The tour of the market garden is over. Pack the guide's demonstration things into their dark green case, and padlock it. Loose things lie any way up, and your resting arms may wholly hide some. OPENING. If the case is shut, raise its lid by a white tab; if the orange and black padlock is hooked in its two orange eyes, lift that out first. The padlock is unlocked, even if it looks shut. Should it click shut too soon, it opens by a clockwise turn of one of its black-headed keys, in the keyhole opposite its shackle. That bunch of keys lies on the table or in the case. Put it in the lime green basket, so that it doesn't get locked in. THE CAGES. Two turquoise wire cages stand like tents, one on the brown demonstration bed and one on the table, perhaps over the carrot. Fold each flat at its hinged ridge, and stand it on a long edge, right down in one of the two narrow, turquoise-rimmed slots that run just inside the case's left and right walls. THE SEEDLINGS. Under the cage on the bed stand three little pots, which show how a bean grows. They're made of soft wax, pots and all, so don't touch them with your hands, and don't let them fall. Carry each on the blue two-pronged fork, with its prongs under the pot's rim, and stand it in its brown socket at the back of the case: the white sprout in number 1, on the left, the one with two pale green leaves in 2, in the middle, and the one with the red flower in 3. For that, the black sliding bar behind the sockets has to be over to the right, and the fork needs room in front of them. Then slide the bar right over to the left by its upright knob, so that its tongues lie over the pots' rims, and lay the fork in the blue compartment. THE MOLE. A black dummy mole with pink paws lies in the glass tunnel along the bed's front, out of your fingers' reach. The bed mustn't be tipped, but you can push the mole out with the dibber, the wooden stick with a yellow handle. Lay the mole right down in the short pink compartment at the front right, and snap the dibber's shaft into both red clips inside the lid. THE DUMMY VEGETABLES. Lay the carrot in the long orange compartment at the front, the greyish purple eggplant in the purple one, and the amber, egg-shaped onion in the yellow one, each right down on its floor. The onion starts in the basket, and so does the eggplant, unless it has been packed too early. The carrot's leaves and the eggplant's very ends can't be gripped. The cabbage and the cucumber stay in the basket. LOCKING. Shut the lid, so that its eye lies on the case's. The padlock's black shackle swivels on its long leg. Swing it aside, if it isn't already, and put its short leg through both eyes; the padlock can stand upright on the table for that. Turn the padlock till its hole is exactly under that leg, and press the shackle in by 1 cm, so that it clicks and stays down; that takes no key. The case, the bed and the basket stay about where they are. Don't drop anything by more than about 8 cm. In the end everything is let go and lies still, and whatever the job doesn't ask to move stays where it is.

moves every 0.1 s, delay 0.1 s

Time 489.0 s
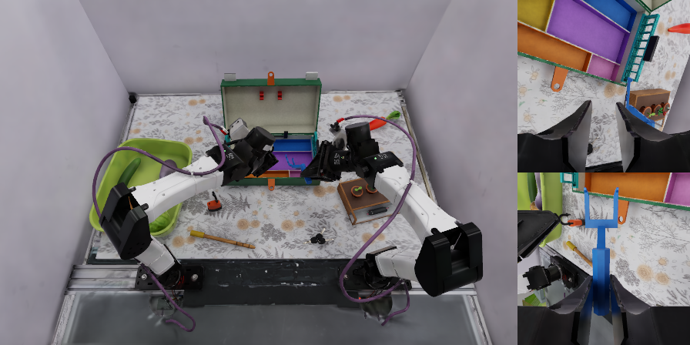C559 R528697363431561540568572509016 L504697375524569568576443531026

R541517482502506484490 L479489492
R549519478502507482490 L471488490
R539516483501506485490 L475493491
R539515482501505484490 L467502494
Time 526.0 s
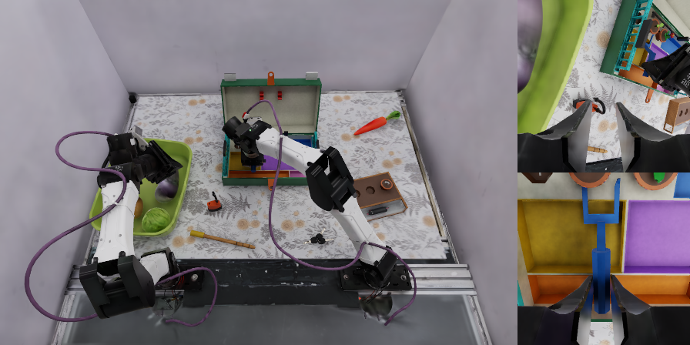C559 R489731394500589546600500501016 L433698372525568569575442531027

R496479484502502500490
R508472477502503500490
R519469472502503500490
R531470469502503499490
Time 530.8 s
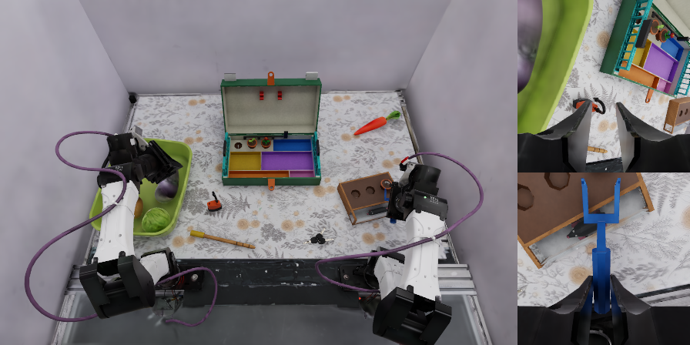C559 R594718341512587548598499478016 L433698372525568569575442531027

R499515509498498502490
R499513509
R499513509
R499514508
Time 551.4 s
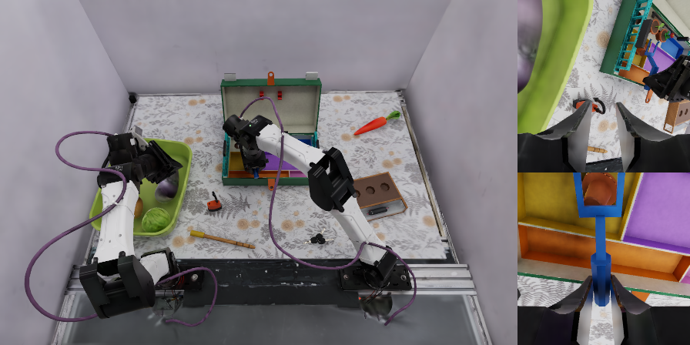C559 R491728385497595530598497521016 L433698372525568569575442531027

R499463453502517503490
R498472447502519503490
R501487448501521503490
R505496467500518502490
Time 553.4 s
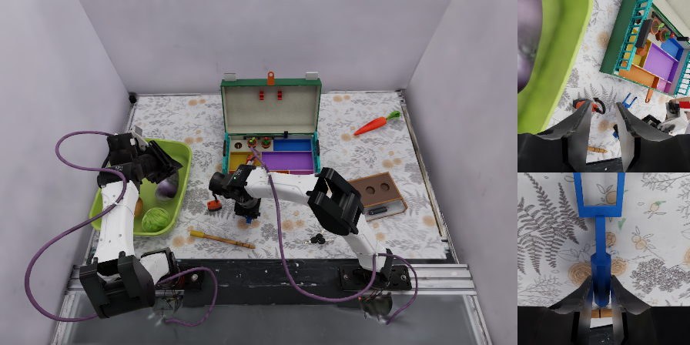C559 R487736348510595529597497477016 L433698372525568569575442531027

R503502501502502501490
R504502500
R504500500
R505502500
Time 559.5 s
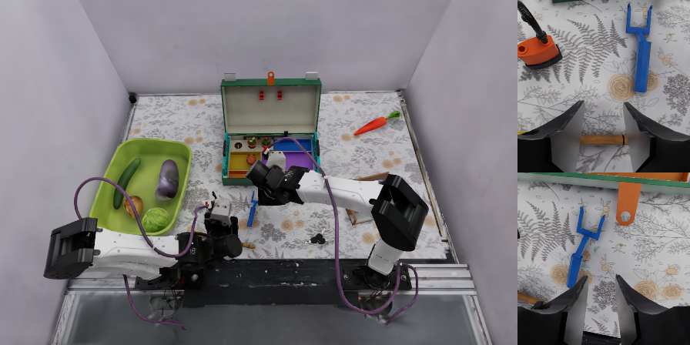C559 R502722357481583553598515512027 L473732339522547585598493479042

R504487529516481509500 L543504509518502503500
R500488525513484508500 L536497509516501501500
R501487526515482509500 L527488508513500497500
R501486527516480509500 L516481507510498494500
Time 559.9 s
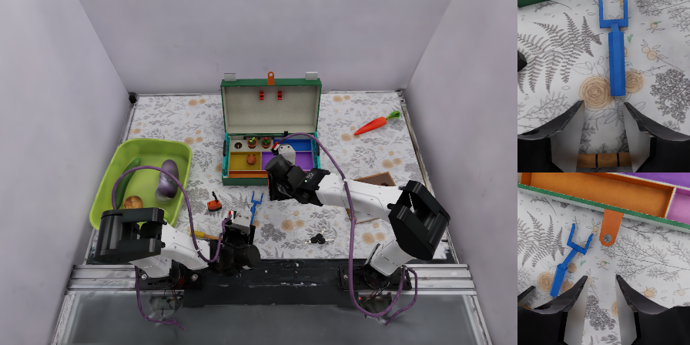C559 R507720362469575559595518526027 L483739339523541588596504474042

R506486529518477510500 L507482506508497496500
R507482531520476511500 L502487505507497498500
R504478531521474512500 L500489504506497500500
R502477530522473512500 L499490504505498500500
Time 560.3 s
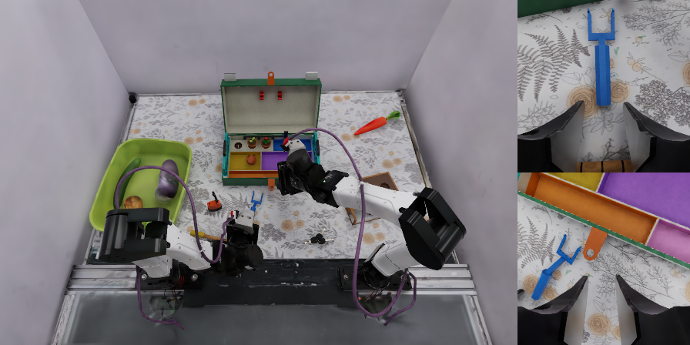C559 R514718369456565561588521542027 L486737340525536590597500474042

R502477529522472512500 L499492503504498501500
R503477528523471512500 L499495503503498501500
R503476526523471512500 L500496501
R504476525524470512500
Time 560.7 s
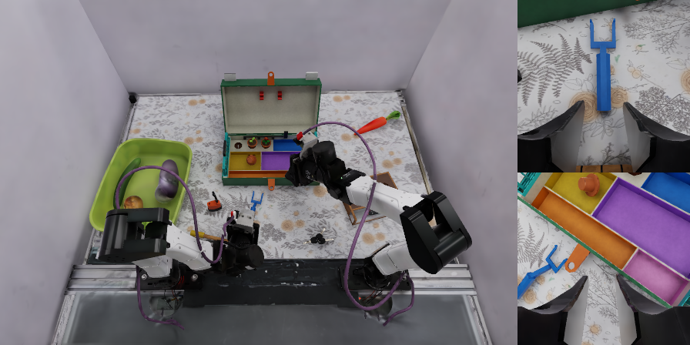C559 R520715377439552560577521560027 L486734341523533592597500476042

R504479523524470511500 L498501500
R505485521522471510500 L497503500
R500491513517476507500 L498503500
R499490510516477507500 L498503500
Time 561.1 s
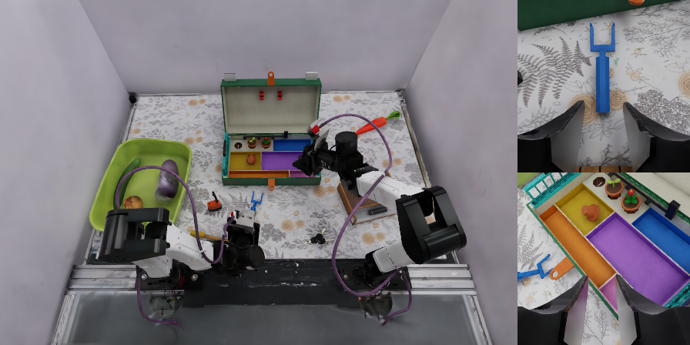C559 R525710385424535555562516577027 L487734341523532592597501476042

R499488509516479507500 L498502500
R503488513515481507500 L499502500
R504489514514485506500
R501487513513486505500
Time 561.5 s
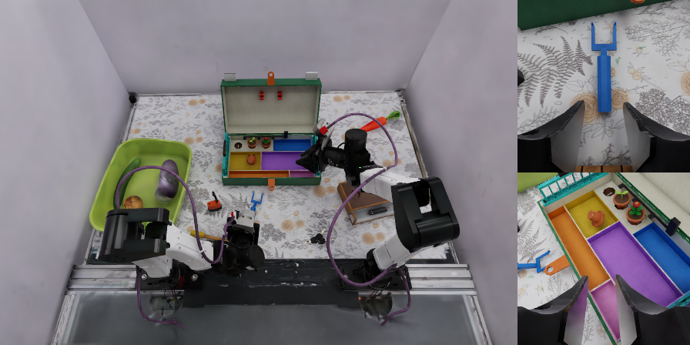C559 R527710386416527547551512585027 L486734341522532592597502476042

R500485512513487505500
R501486513512487504500
R503489514511488504500
R504491513511489504500
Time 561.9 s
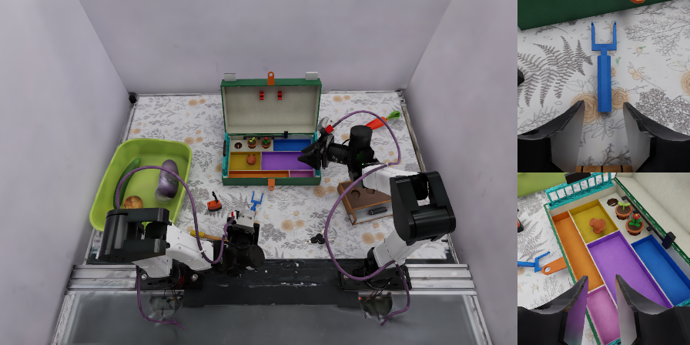C559 R528707389411520540543507590027 L486734341522532592597502476042

R503493511509490503500
R501495508508492502500
R500495508507494502500
R500496507506495501500
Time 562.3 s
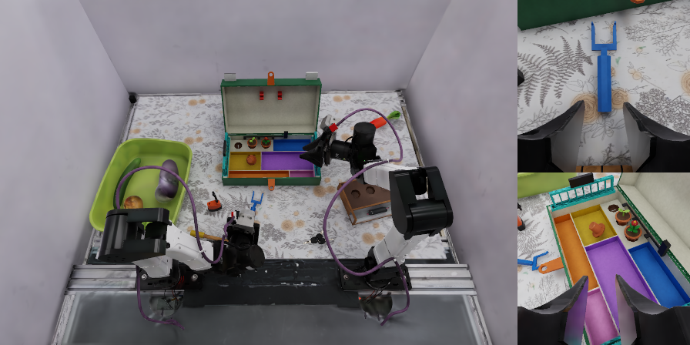C559 R529706390408517536538504593027 L486734341522532592597502476042

R500498507505496501500
R501499507504496501500
R501499507503497501500
R501499504
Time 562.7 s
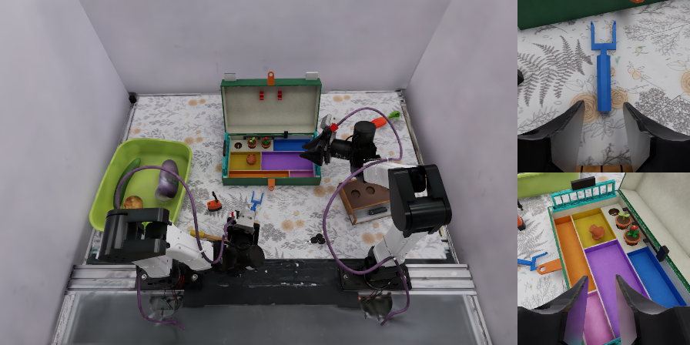C559 R529706391407515534535502594027 L486734341523532592597502476042

R500498502
hold
hold
hold
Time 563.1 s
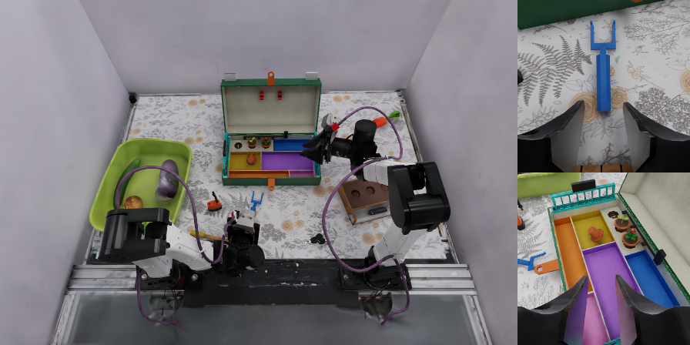C559 R529705392407513533533500594027 L486734341523532592597502476042

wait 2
L501503508501500499500
L503505515
L504507519
L505506518501501499500
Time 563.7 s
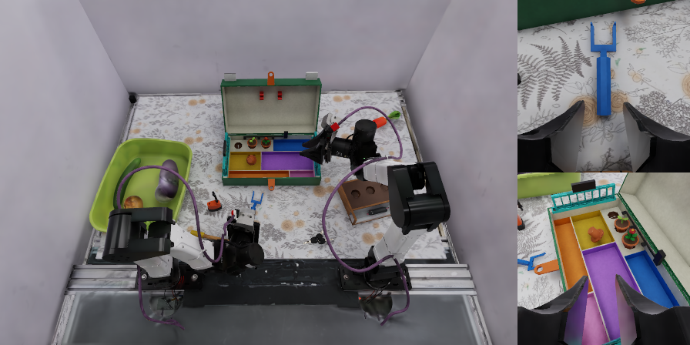C559 R529705392406513533533500594027 L486736343522532592597501477042

L507501511502502498500
L506498507502502498500
L505498504
L502498504
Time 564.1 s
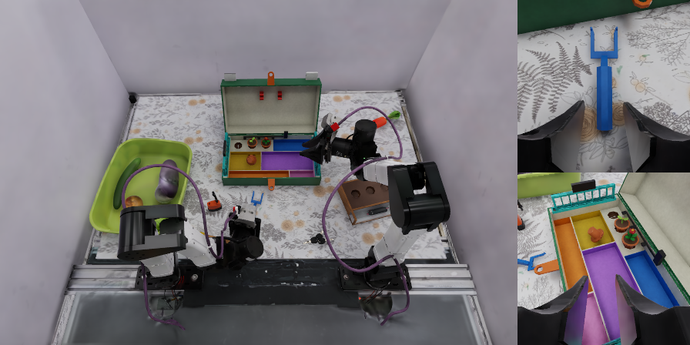C559 R529705392406513533533500594027 L488737346523531592597500476042

L500500504
L500501506
L500502507
L500504508
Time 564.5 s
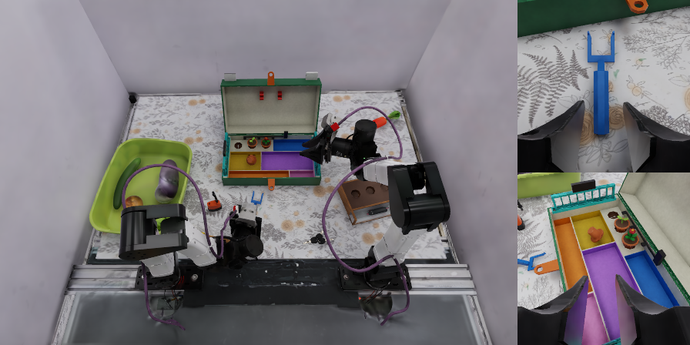C559 R529705392407513533533500594027 L488736347523531592597499476042

L501504509
L502504510
L503503510
L503501507
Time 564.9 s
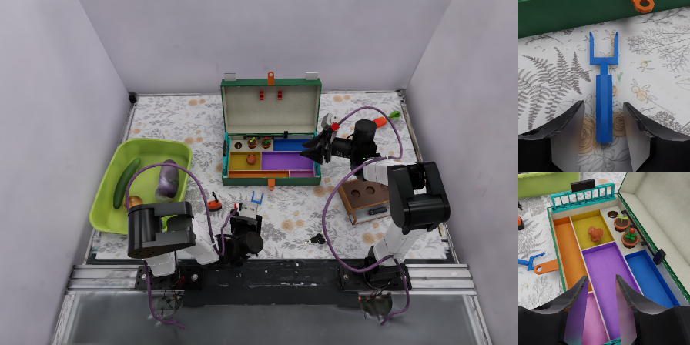C559 R529705392407514533534500594027 L488738349522532592597500476042

L503499504
L503498503
L502498503
L501499502
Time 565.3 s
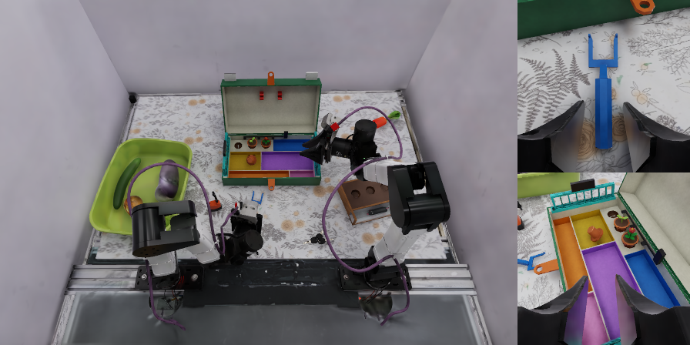C559 R529705392407514533534500594027 L489739350523531592597500476042

L500499502
L500500502
hold
hold
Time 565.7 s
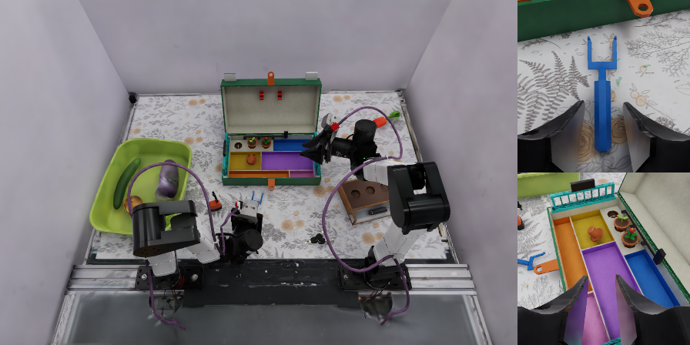C559 R529705392407514533534500594027 L489738351523531592597500476042

hold
L500500500500500499460
L500500500500500500460
L499500500500500500471
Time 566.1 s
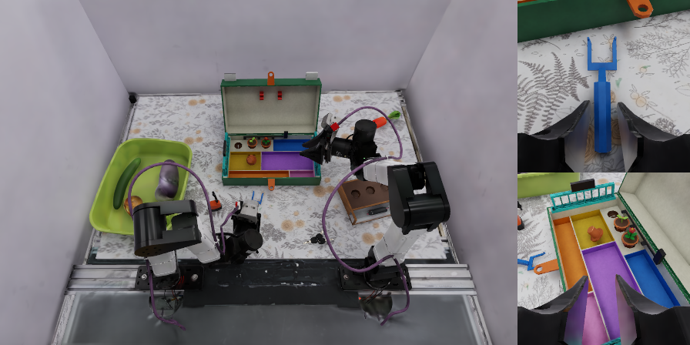C559 R529705392407514533534500594027 L489738351523531592597500475023

L499501500500500500485
L499501500500500500485
L499501500500500500485
hold
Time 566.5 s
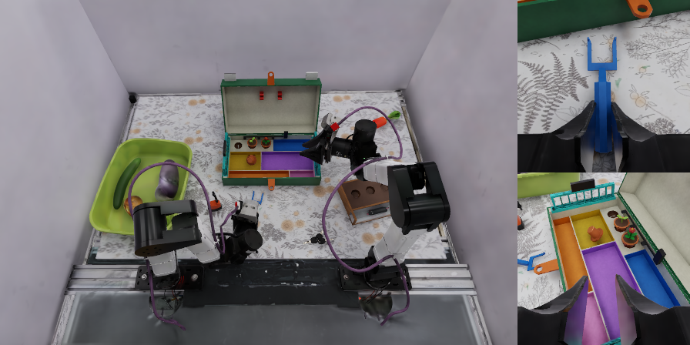C559 R529705392407514533534500594027 L489738351524531592597499475015

hold
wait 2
L499484500
L499468500
L499463500
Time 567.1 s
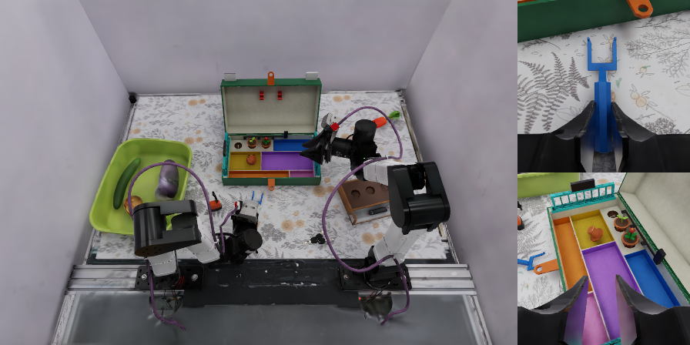C559 R529705392407514533534500594027 L489737351524531592597500475015

L502464501
L501467518496498503490
L497467534493497506490
L497464544491496504490
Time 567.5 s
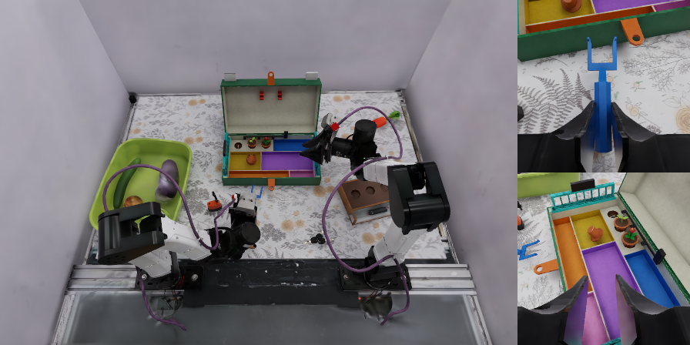C559 R529705392407514533534500594027 L488727354522531592597498477015

L500466542491499503490
L503476535490502504490
L504487520492503504490
L504491523492503503490
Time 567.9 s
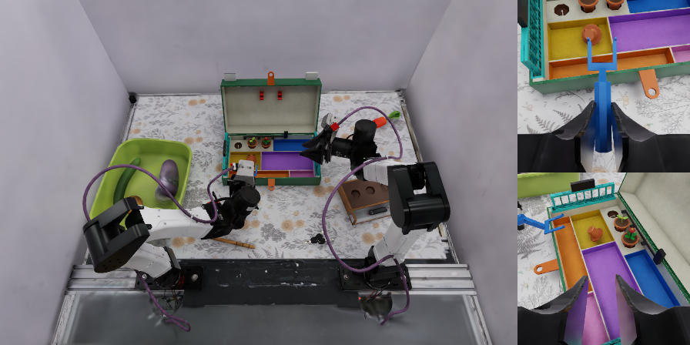C559 R529705392407514533534500594027 L486717369515538591599497485015

L504494528491502503490
L503492540491500503490
L504490545491498501490
L506493540492500500490
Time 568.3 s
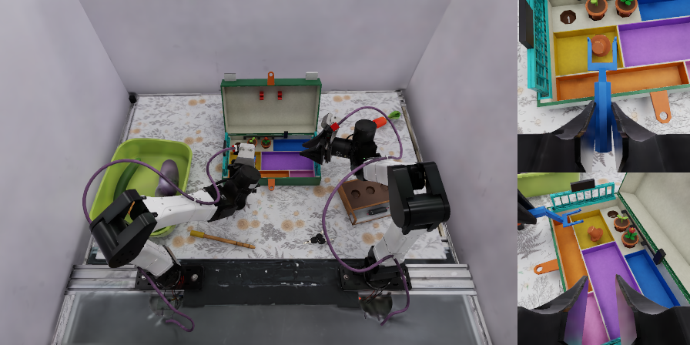C559 R529705392407514533534500594027 L485717379511547588599500488015

L506496533492501500490
L505497525494501500490
L507495517496501500490
L508492512
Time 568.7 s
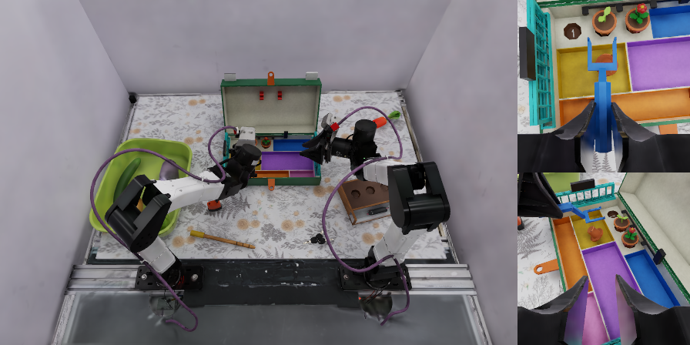C559 R529705392407514533534500594027 L485719389508554584600501490015

L507490509
L506489508
L506490511500500498490
L507491514
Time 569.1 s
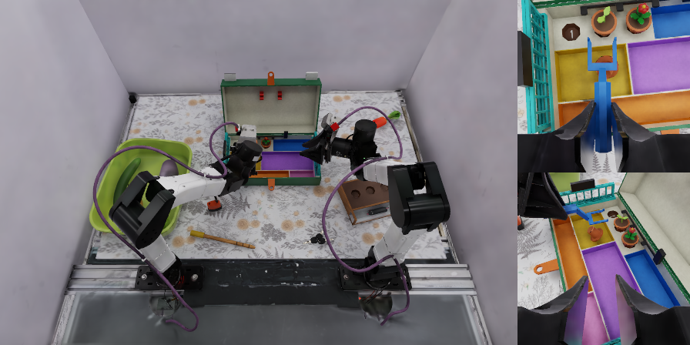C559 R529705392407514533534500594027 L485720391508556582599502490015

L507491513
L507492511
L508492510
L509492511502501497490
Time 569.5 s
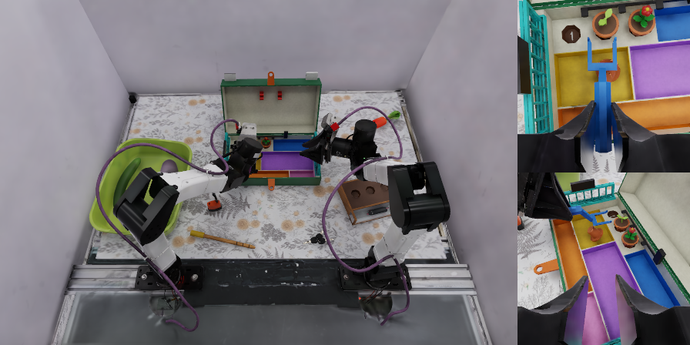C559 R529705392407514533534500594027 L485721393507558581599502490015

L510492513503501497490
L510491514503501497490
L511487513504501496490
L511484512505500495490
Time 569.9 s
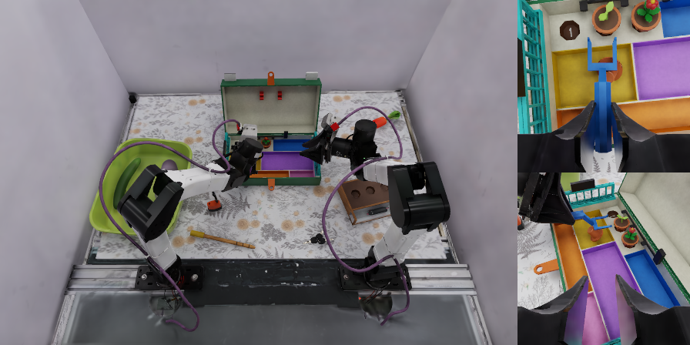C559 R529705392407514533534500594027 L485725394506560580599503490015

L511481511505500495490
L510481510505500495490
L510482510505500496490
L510483509505500496490
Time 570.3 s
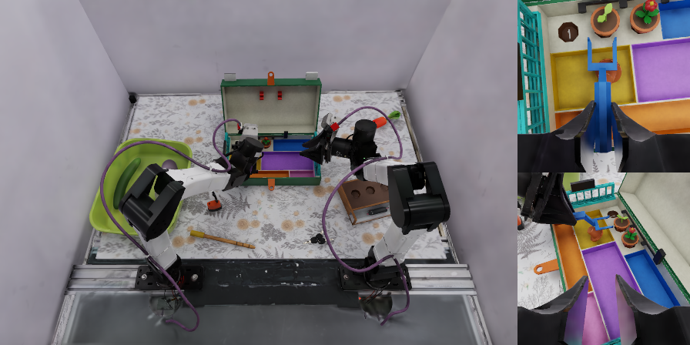C559 R529705392407514533534500594027 L485724394507560580599503490015

L509484508505500496490
L506489505503500497490
L503495502
L501498500
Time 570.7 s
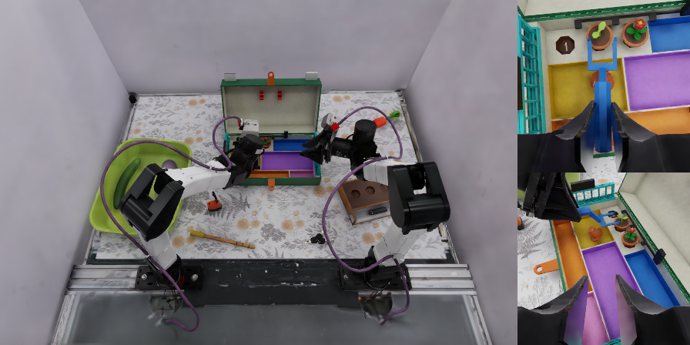C559 R529705392407514533534500594027 L487721397509556582599500490015

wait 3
L500502498
L499504496
L499505496
L498506495
L496510494
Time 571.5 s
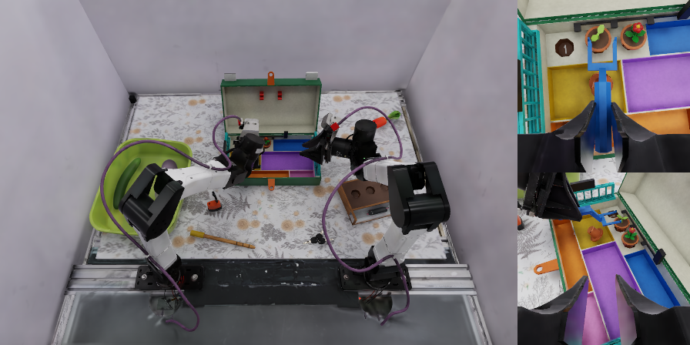C559 R529705392407514533534500594027 L488720397509556583599500490015

L495513493
L495517493
L495518493
L496518493
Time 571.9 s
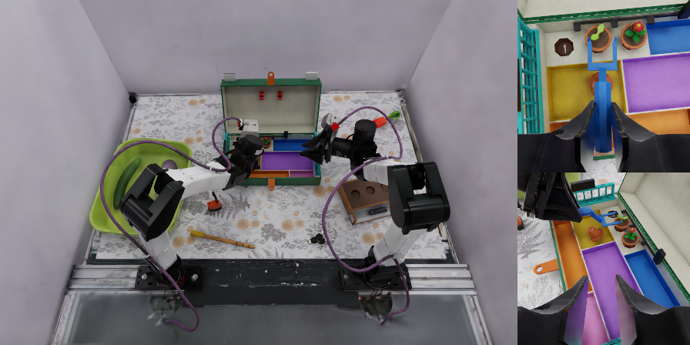C559 R529705392407514533534500594027 L487721397509555583599499490015

L496520493
L495520493
L495518493
L496516493
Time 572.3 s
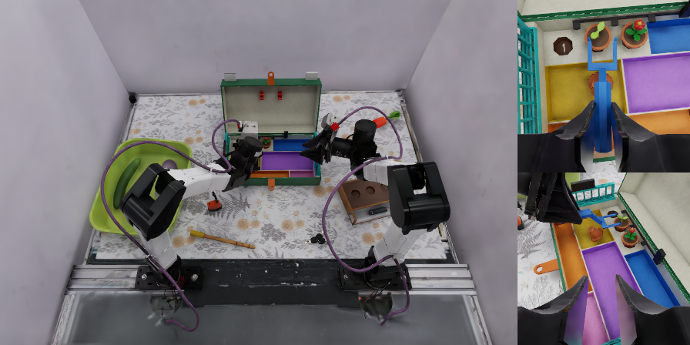C559 R529705392407514533534500594027 L487722397510554583599498490015

L496514494
L496514493
L495514493
L496513494
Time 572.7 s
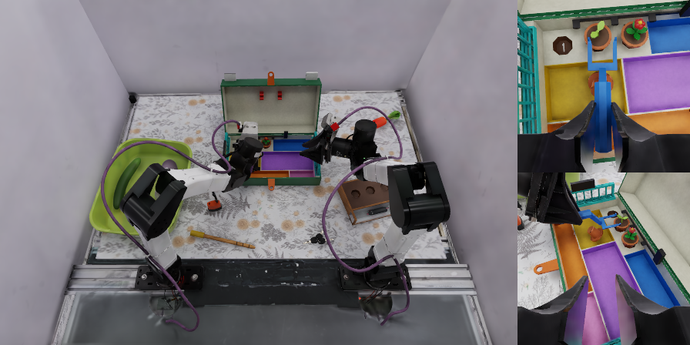C559 R529705392407514533534500594027 L487723397510554583599499490015

L497509496
L499504498
hold
hold
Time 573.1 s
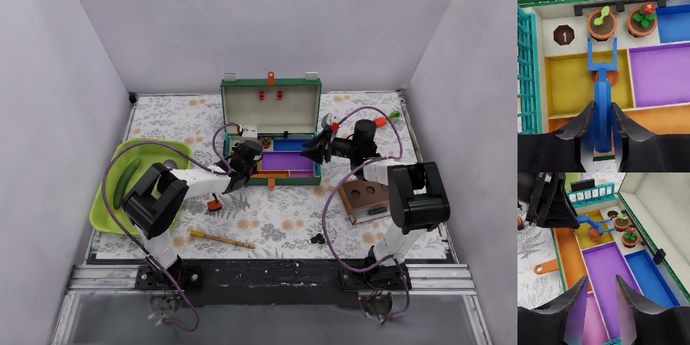C559 R529705392407514533534500594027 L486726395508556582599500490015

L501498500
hold
hold
hold
L499498501
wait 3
L500498500
L500499499
L500499498
L500498498
L501499497
L501499496
L500499495
